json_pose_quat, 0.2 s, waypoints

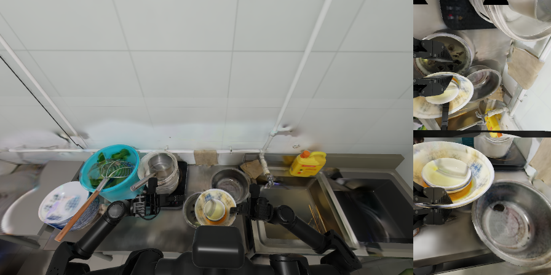R 329 -111 148, 24 48 -85, -6 -86 -50, 6. L 361 173 237, 40 -62 -68, -18 -78 60, 30. Camera -42 22 1163, 68 3 -73, 4 -100 0
{"right": {"position": [0.329, -0.111, 0.148], "rotation": [0.256, -0.959, 0.059, -0.107], "gripper": 0.006}, "left": {"position": [0.361, 0.173, 0.237], "rotation": [0.332, 0.916, -0.019, 0.225], "gripper": 0.030}}

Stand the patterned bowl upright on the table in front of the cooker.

{"right": {"position": [0.347, -0.081, 0.159], "rotation": [0.266, -0.956, 0.036, -0.117], "gripper": 0.000}, "left": {"position": [0.361, 0.158, 0.230], "rotation": [0.324, 0.925, 0.027, 0.196], "gripper": 0.029}}
